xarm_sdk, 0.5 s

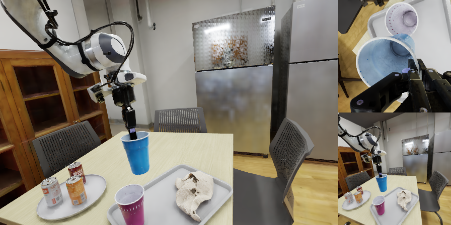R 454 -49 281, -26 -22 -94, 70 63 -34, 6. Camera -20 -358 490, 91 33 -25, 31 -94 -11
arm.set_servo_cartesian([454.3, -49.4, 280.5, -160.0, -0.3, 131.8])
arm.set_gripper_position(63)

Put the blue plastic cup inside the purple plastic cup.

arm.set_servo_cartesian([397.5, -30.5, 266.3, -162.9, -0.1, 131.5])
arm.set_gripper_position(66)
